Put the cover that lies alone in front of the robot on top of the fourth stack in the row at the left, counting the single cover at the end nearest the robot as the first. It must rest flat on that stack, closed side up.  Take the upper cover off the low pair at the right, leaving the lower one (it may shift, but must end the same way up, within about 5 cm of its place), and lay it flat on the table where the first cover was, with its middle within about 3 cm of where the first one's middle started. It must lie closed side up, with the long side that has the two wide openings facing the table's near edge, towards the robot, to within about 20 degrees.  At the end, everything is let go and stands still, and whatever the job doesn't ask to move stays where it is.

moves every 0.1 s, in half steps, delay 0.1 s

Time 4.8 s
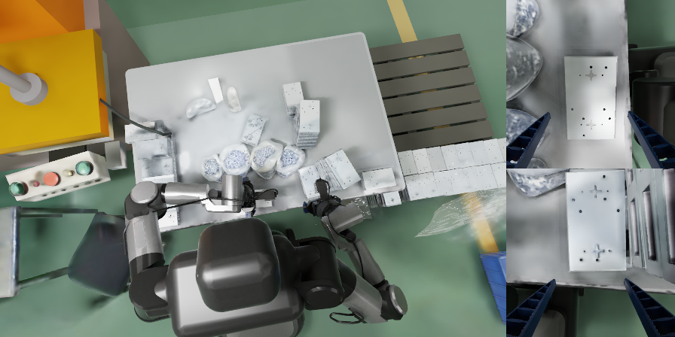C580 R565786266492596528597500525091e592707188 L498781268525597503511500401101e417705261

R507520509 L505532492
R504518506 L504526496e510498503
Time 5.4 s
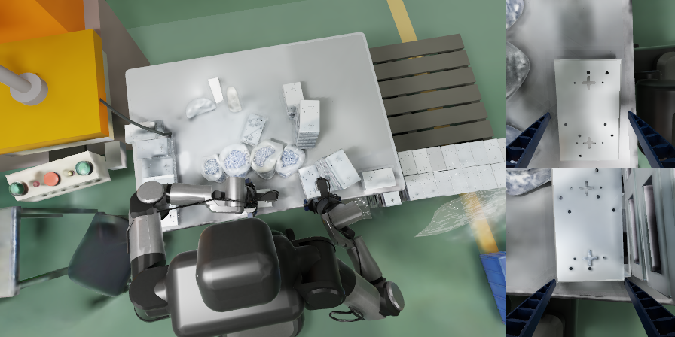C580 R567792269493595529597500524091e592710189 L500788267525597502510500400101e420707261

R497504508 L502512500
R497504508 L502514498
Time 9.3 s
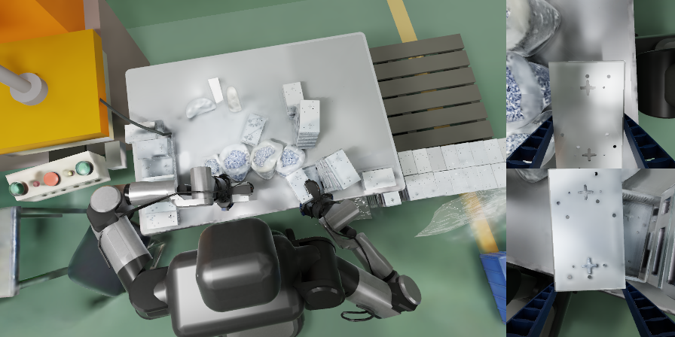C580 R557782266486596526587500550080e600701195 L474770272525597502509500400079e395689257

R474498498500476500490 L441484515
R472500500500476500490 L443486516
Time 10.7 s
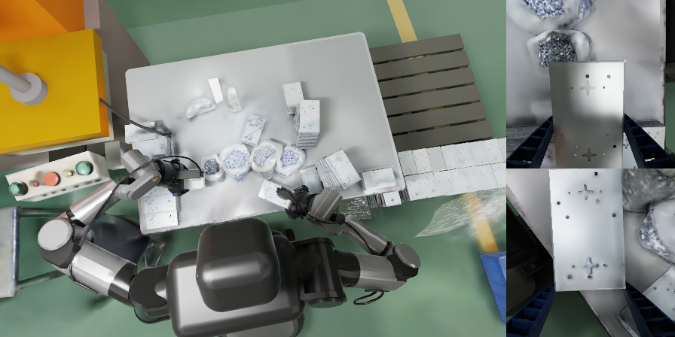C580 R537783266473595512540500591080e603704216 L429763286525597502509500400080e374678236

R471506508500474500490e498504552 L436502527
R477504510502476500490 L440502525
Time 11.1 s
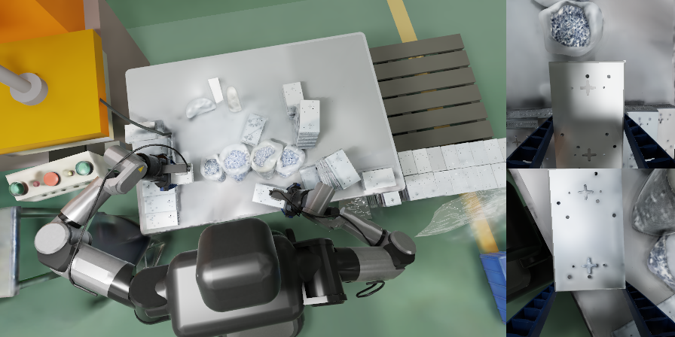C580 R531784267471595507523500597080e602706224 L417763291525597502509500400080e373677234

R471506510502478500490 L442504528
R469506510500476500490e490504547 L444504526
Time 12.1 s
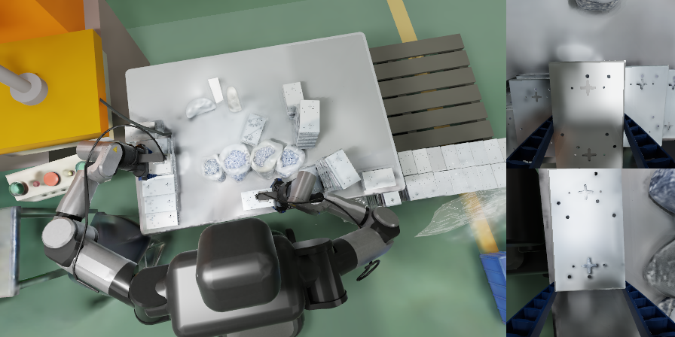C580 R518788270470595497488500599080e595711242 L395766301525597503511500401080e375681237

R494514504 L498516500
R498512504e497494514 L500516498
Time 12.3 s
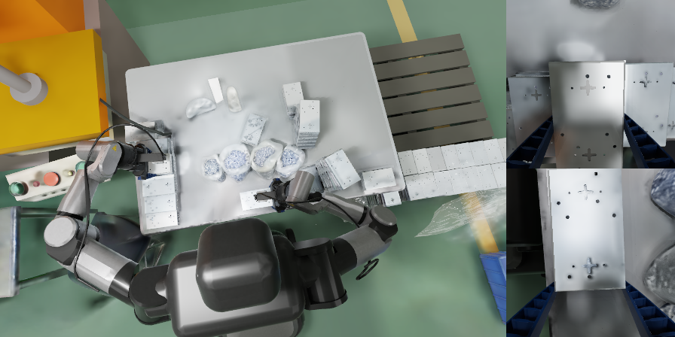C580 R518790270470595497487499599080e594712242 L395767301525597503511500401080e375682237

R498512504e499492516 L498514498
R502512504 L498514498
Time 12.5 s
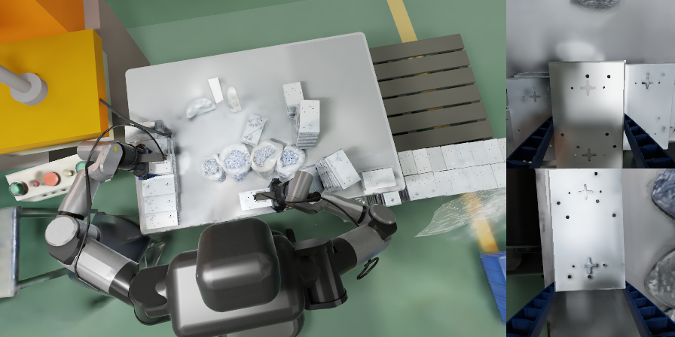C580 R517791270470595497487499599080e594712243 L395769301525597503511500401080e375682238

R500512504 L498514500
R498510504 L498514498e504496506
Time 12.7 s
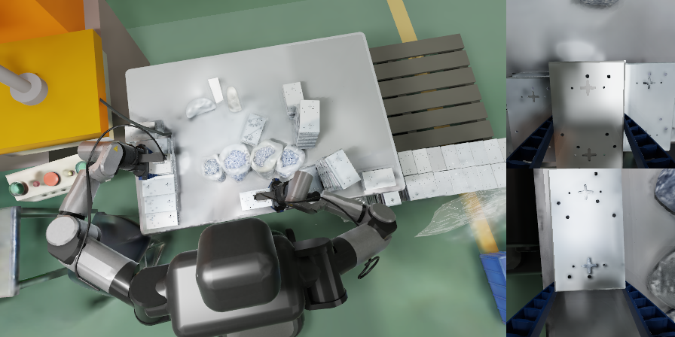C580 R517792270471595497487500599080e594712244 L395770301525597503511500401080e376683238

R500504504 L498510498e502492504
hold
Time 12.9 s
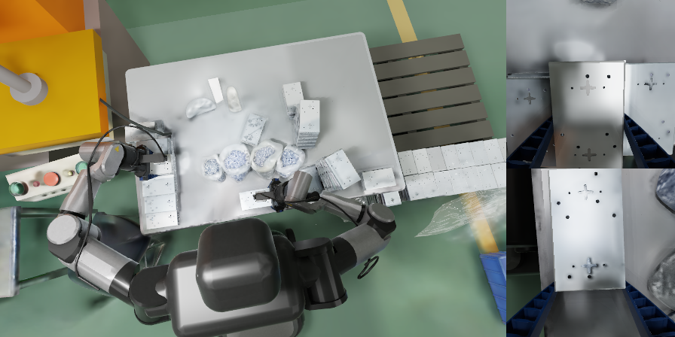C580 R517793270470595497487499599080e594712244 L395771301525597503511500401080e376683238

hold
hold
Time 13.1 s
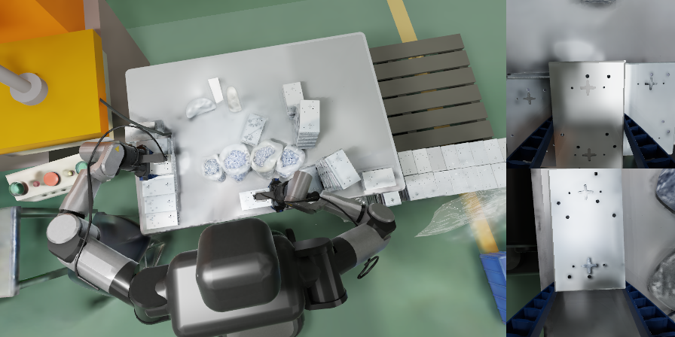C580 R517793270470595497487499599080e593712244 L395771301525597503511500401080e376682238

R500500502500500500523 L498500502500500500522
R500500502500498500523 L498500500500500500522
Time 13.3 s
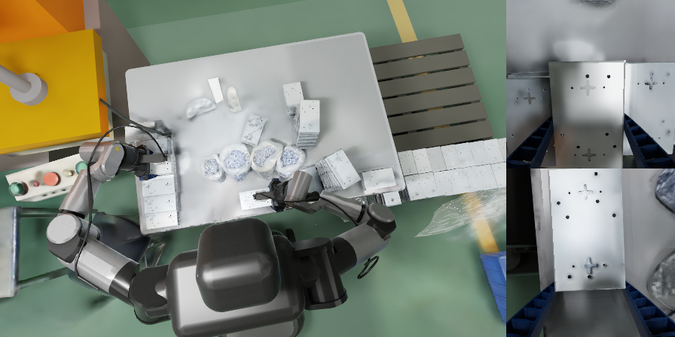C580 R517793270470595497487499599081e593712244 L395771301525597503511500401081e376682238

R500500500500498500518 L502500500500500500518
hold
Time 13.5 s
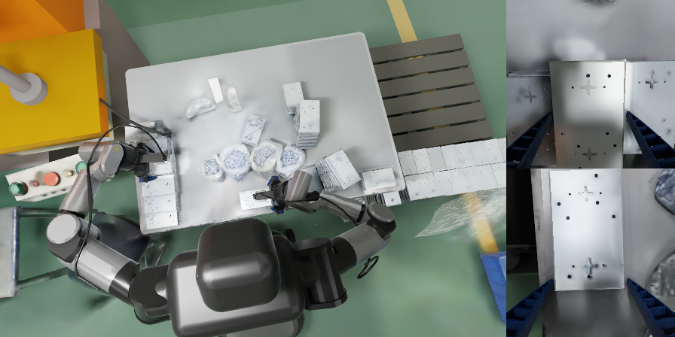C580 R517793271470595497486499599099e593712244 L394771301525597503511500401098e376682238

hold
hold
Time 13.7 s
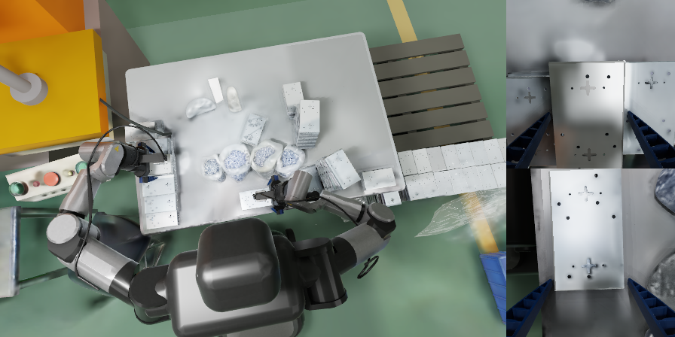C580 R517793271470595496486499599101e593712244 L394771301525597503511500401100e376682238

hold
R506488500 L496486500
R508476501 L492472499
R514458505 L486448499
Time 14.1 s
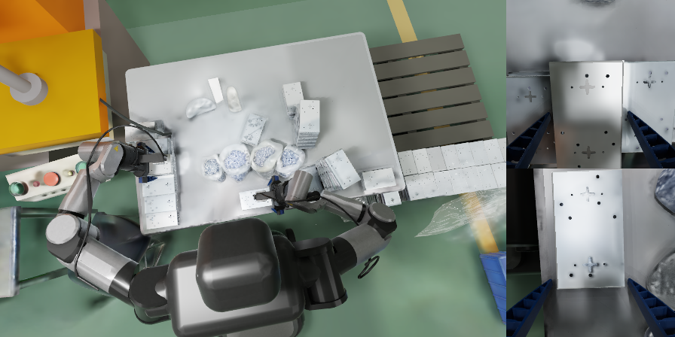C580 R517792270470595496486500599101e594711244 L394769301525597503511500401100e376681238

R518444505 L484432501
R519438508 L482426503
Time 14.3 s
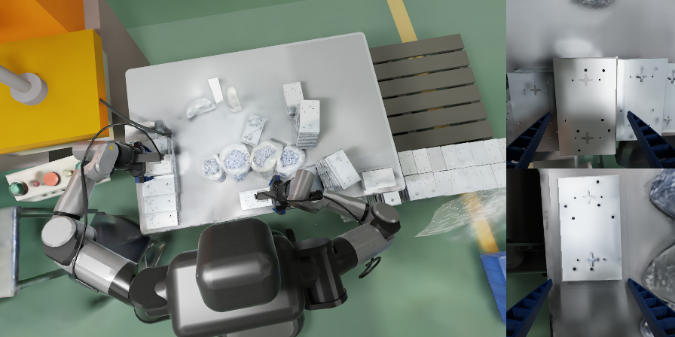C580 R518787270470595496486500599101e596708245 L392764300525597502511499401100e375678237

R520440506 L482428501
R512464505e513462511 L490458501
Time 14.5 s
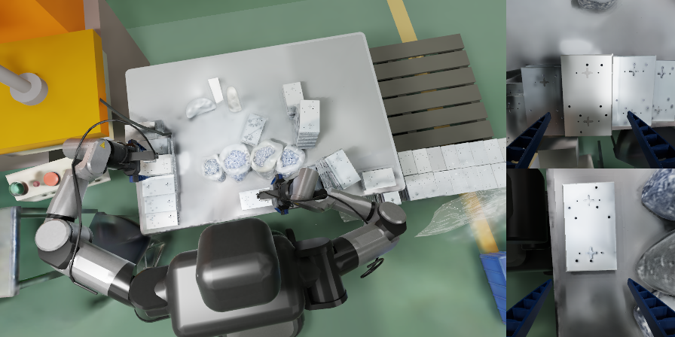C580 R520781271470595496486500599101e598703246 L390757300525597502512499401100e374675236

R506490504e505480508 L498486504
hold
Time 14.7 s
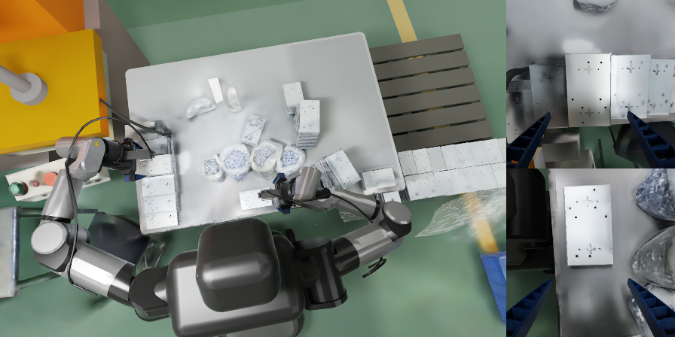C580 R521778271470595496486499599101e599700246 L390753301525597503512500401100e374673236

hold
hold
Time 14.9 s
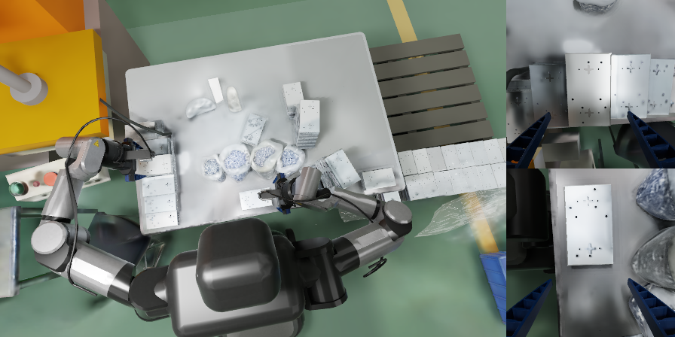C580 R521778271470595496486499599101e600699247 L390753301525597503512500401100e374673236

hold
hold
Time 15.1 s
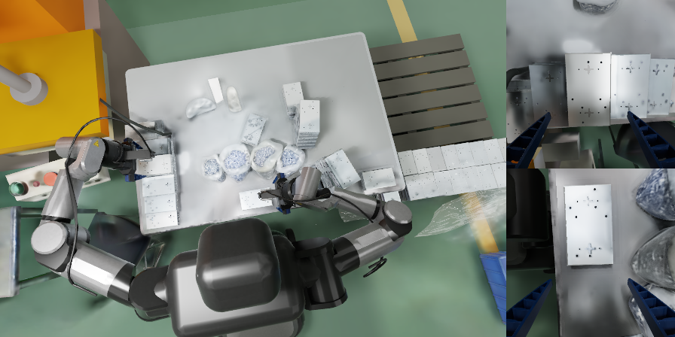C580 R521778271470595496486499599101e600699247 L389753301525597503512500401100e374673236

hold
hold
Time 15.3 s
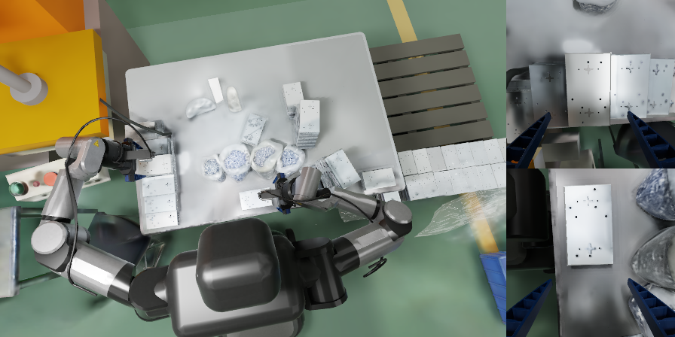C580 R521778271470595496486499599101e600699247 L390753301525597503512500401100e374673236

hold
hold
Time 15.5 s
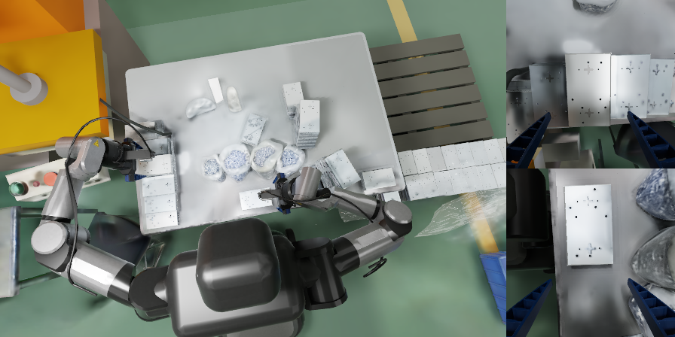C580 R521778271470595496486499599101e600699247 L390753301525597503511500401100e374674236

hold
hold
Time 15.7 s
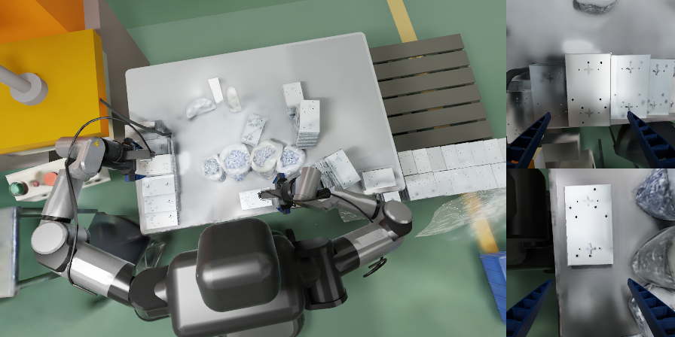C580 R521778271470595496486499599101e600699247 L390753301525597503511500401100e374674236

hold
hold
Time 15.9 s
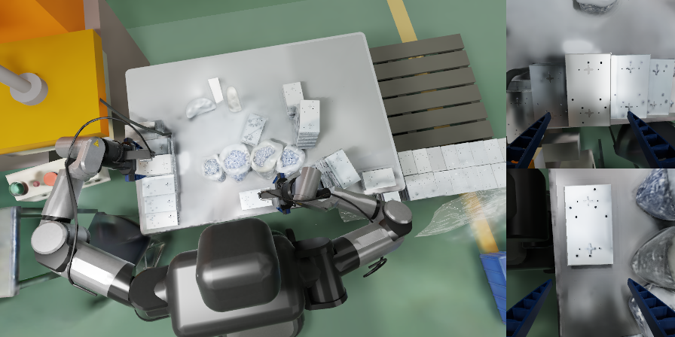C580 R521778271470595496486499599101e600699247 L390753301525597503511500401100e374674236

done
